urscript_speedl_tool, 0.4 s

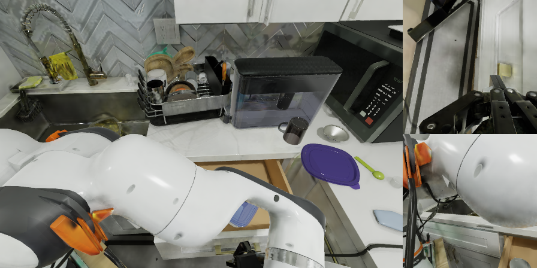R 89 672 135, -52 81 29, -12 -40 91, 0. Camera 566, 0 70 71, 100 0 0

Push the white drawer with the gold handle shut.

speedl(in_tool([-0.040, 0.030, 0.070, 0.00, 0.00, 0.00]), a=5)
rq_move(255)
